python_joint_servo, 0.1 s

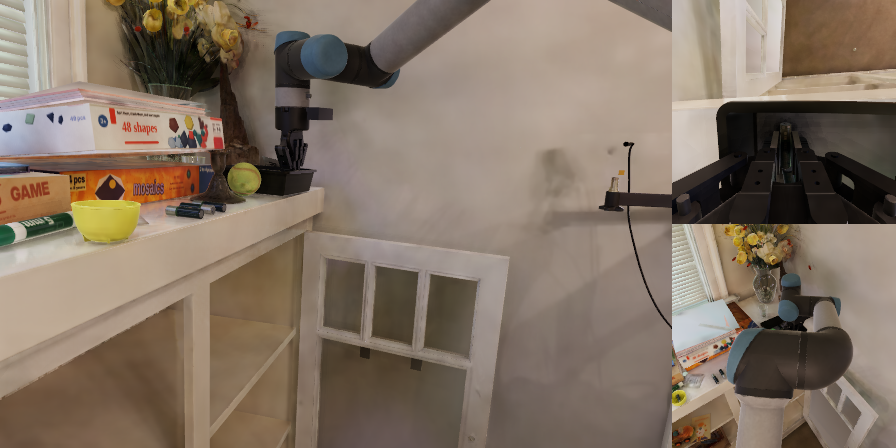R joints -238 -34 55 -113 -93 141, 540 -640 29, -3 -7 -100, 32 94 -8, 9. Camera 458 325 103, -2 -98 -18, -100 1 6
arm.servo_j([-4.153, -0.591, 0.957, -1.979, -1.632, 2.457])
arm.gripper.move(0.009)

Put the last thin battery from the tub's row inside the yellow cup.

arm.servo_j([-4.146, -0.629, 0.896, -1.884, -1.631, 2.463])
arm.gripper.move(0.000)
